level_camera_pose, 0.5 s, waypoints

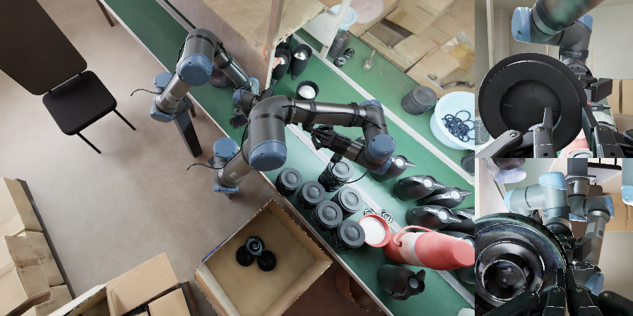R 298 904 465, -78 20 59, -60 0 -80, 3. L 259 913 514, 82 -21 -53, -54 -1 -84, 30. Camera 1361, 0 94 35, 100 0 0
R574726366422520559440500420003 L565728379582479447446499416030

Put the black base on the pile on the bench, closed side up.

R574726366422520559440500420000 L569728375581482445444499417031
